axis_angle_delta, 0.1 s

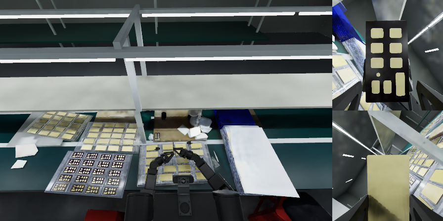R 430 -4 216, 32 93 20, 57 -1 -82, 52. L 404 17 203, 38 -89 27, -57 1 82, 71. Camera -118 76 1256, 68 -1 -73, -3 -100 -1

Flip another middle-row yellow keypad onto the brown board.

right position: 0.0 0.0 0.0; gripper: 4.6
left position: 0.1 0.0 -0.2; rotation: 0.06 0.99 0.10 0.3; gripper: 7.2
